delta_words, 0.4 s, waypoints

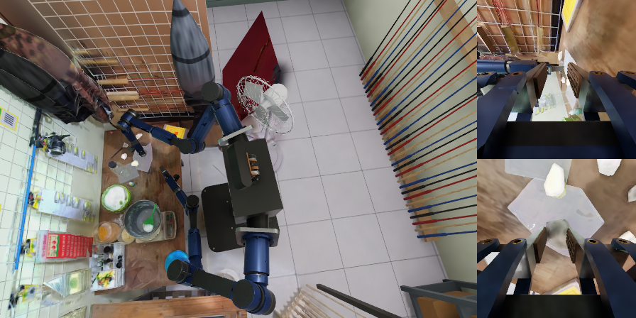R -599 1453 569, -5 100 -6, -60 2 80, 28. L -438 1390 441, -60 26 76, 16 97 -20, 30. Camera 1516, 0 94 34, 100 0 0

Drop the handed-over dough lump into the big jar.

R right 34 up 13 near 21 tipnear 5 ccw 24 tipleft 1 close 1 L right 0 tipaway 0 close 1
